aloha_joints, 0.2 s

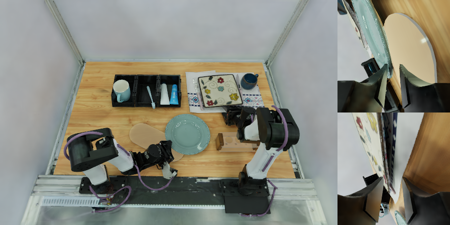R joints -4 105 23 51 -9 86, 387 -269 25, 86 10 -51, -51 -5 -86, 33. L joints -67 95 14 48 -10 85, 188 22 25, 47 -69 -55, -30 46 -84, 23. Camera -172 10 947, 51 2 -86, 2 -100 -1
[-1.171, 1.654, 0.242, 0.834, -0.173, 1.479, 0.27, -0.063, 1.829, 0.403, 0.899, -0.151, 1.502, 0.40]

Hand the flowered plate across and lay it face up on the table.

[-1.179, 1.616, 0.220, 0.866, -0.179, 1.475, 0.29, -0.049, 1.888, 0.501, 0.895, -0.142, 1.500, 0.39]
